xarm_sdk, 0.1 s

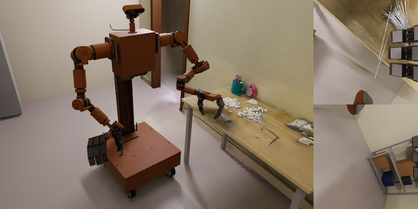R 505 -447 17, 58 15 -80, -16 98 6, 114, tips -129 -30 147, -226 -162 111, -205 -196 107, -176 -221 95. L 532 316 62, 2 -42 -91, 30 87 -40, 69, tips -135 54 133, -162 132 129, -137 160 129, -111 184 117. Base. Camera 1589 -906 987, -72 51 -47, 58 81 0
right.set_servo_cartesian([505.4, -446.6, 16.6, 175.4, 36.7, -173.5])
right.set_gripper_position(850)
right.move_thumb(-128.9, -29.7, 147.4)
right.move_index(-226.0, -162.1, 111.4)
right.move_middle(-205.1, -195.8, 107.0)
right.move_ring(-176.4, -221.1, 94.8)
left.set_servo_cartesian([532.0, 316.0, 62.4, -156.4, 8.0, 164.4])
left.set_gripper_position(485)
left.move_thumb(-134.6, 53.7, 133.2)
left.move_index(-161.9, 132.5, 128.9)
left.move_middle(-137.1, 160.3, 128.6)
left.move_ring(-110.6, 184.1, 116.6)
base.move(0.0, 0.0, 0.0)

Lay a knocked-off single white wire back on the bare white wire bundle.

right.set_servo_cartesian([505.3, -446.5, 16.4, 175.5, 36.6, -173.4])
right.move_thumb(-128.9, -29.8, 147.3)
right.move_index(-225.5, -161.8, 111.9)
right.move_middle(-205.0, -195.7, 107.1)
right.move_ring(-176.3, -221.1, 94.9)
left.set_servo_cartesian([531.9, 315.4, 56.2, -156.7, 7.8, 164.4])
left.set_gripper_position(477)
left.move_thumb(-134.5, 53.3, 133.5)
left.move_middle(-137.0, 160.2, 128.6)
left.move_ring(-110.2, 183.7, 116.7)
